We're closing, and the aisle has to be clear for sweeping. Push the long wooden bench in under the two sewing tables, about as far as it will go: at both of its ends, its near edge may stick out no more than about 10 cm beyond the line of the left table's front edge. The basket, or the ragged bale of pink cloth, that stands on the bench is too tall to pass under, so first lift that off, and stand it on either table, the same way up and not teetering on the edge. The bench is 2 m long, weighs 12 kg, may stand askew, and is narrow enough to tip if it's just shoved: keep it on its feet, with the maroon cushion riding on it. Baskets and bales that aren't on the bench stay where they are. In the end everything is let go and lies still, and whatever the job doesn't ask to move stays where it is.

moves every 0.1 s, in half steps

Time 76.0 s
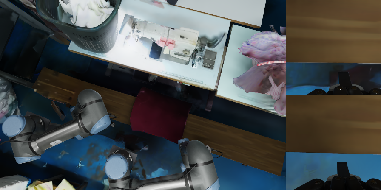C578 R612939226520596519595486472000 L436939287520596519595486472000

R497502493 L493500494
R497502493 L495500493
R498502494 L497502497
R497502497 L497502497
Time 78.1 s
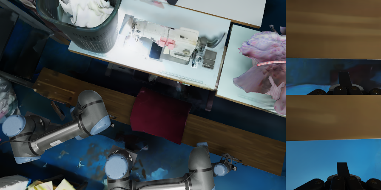C578 R662938203553585501582450472000 L436939285520596519595486472000

hold
R502506510
R502514521500502500500
R502512521
R504506524
R507500521
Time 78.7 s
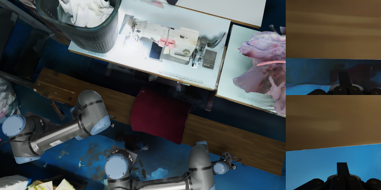C578 R662939206553585500581450471000 L436939285520596519595486472000

R508500525
R506502519
R505502515
R504500514501498502500
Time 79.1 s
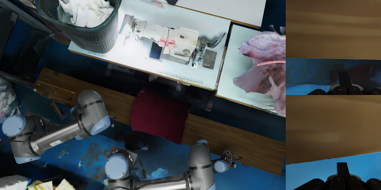C578 R664939208553585500581450471000 L436939285520596519595486472000

R503500512
R503498512
R507494512
R506496513
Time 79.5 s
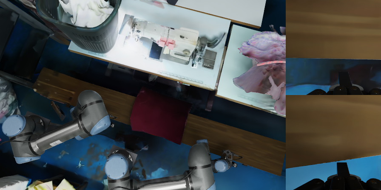C578 R664940209552586501582451471000 L436939285520596519595486472000

R507494512
R505494511
R505494511
R506492513499498498500
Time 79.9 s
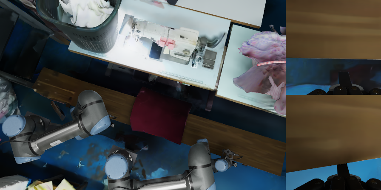C578 R664940210552585501582451471000 L436939285520596519595486472000

R506492513
R507492512
R507492517
R508492518
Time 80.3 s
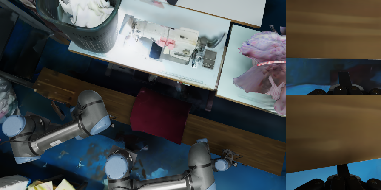C578 R664939210552585500582450471000 L436939285520596519595486472000

R510492522
R510492524
R512492528502496499500
R512492528
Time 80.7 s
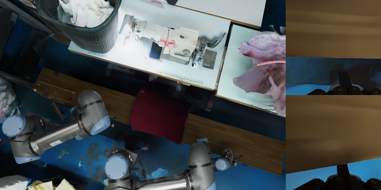C578 R665939211552585500582450471000 L436939285520596519595486472000

R512494528
R511494530
R511494530502496499500
R508494529
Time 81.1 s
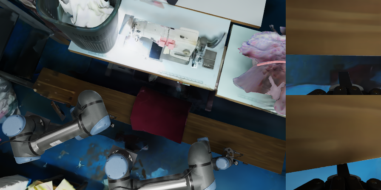C578 R666939213552585500582450472000 L436939285520596519595486472000

R500500500500500500500
R500500500
R496500495
R496502495
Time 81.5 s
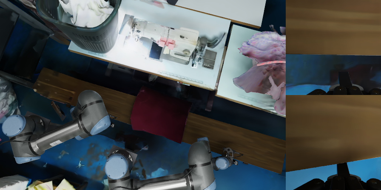C578 R665939213552586500582450472000 L436939285520596519595486472000

R501500497
hold
R500500500502498499500
hold
R501500502
R502498504
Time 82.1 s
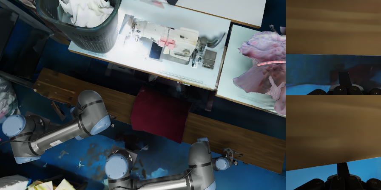C578 R665939213552585502582450472000 L436939285520596519595486472000

R502498506
R501498508
R504496509
R505494511
R506494513
R506494513499496498500
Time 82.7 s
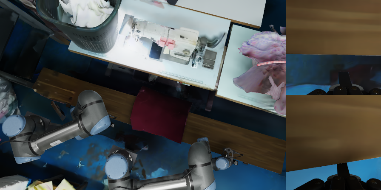C578 R666939213552586501582451472000 L436939285520596519595486472000

R506492513
R506492515
R505494515
R505494517
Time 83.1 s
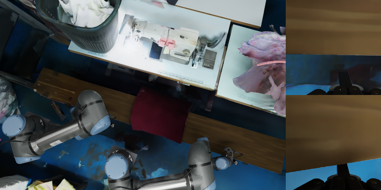C578 R666939213552585501582450473000 L436939285520596519595486472000

R506494519
R507494521
R508494525
R509494526
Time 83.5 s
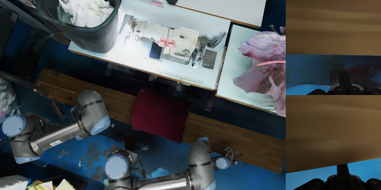C578 R666939214552585500582450473000 L436939285520596519595486472000

R510494528
R500500500500500500500
R500500500
R489502485
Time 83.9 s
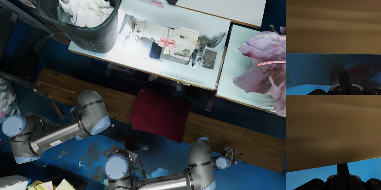C578 R666940213552586500582450473000 L436939285520596519595486472000

R494500487
R497498493
R503496501
R503496501
R503496501
R503496501
R496496500516500502500
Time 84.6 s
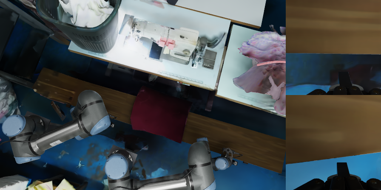C578 R665940212552586501582451472000 L436939285520596519595486472000

R484498498529500503500
R476500495541502504500
R474500496541502504500
R472504497542502506500
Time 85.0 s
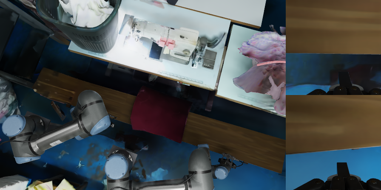C578 R661939212550584521583460461000 L436939285520596519595486472000

R471506499539502505500
R481506502526502504500
R484504503525502502500
R485504505526500504500
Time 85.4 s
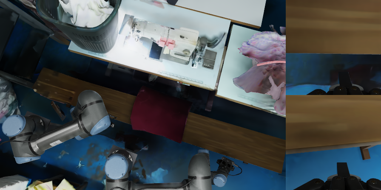C578 R658939212548580536584470454000 L436939285520596519595486472000

R482504503528500503500
R483504505523500503500
R483506505521502504500
R485506506523502503500
